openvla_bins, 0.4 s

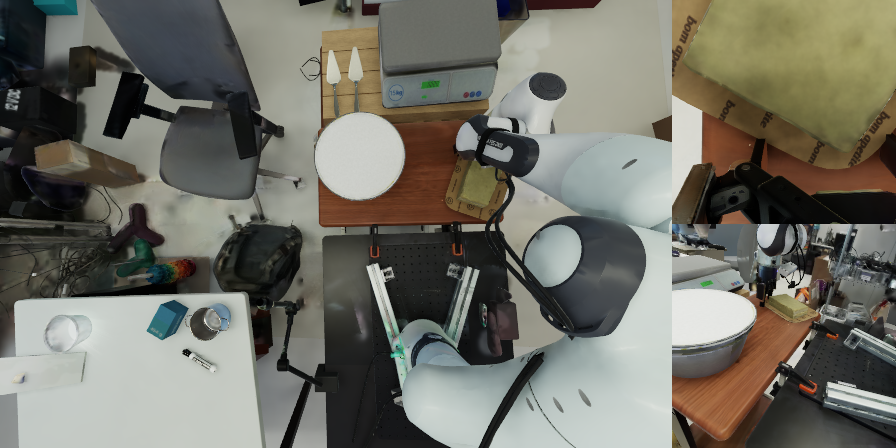R 449 -243 830, 9 9 99, -98 20 7, 86. Camera 844, -8 -8 -99

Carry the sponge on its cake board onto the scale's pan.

135 130 127 129 129 140 254
